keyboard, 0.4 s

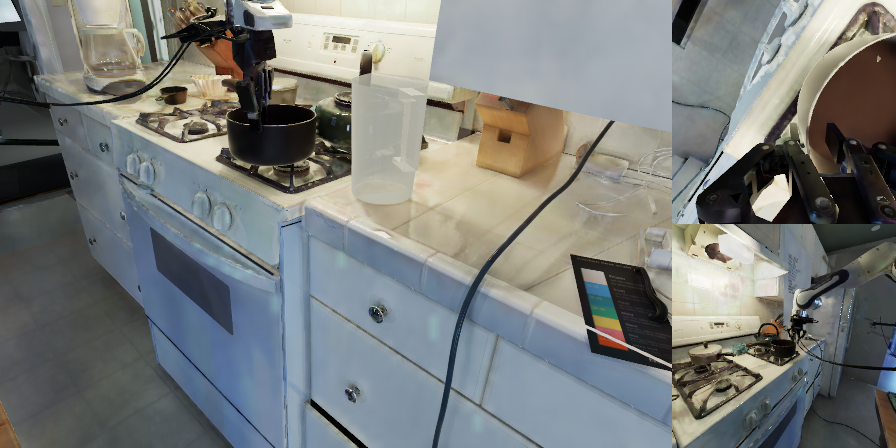R -142 246 843, -1 100 3, 16 -3 99, 32. Camera 362, 1 48 88, 100 -2 0

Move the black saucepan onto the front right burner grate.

> a3 r30 s21 x1
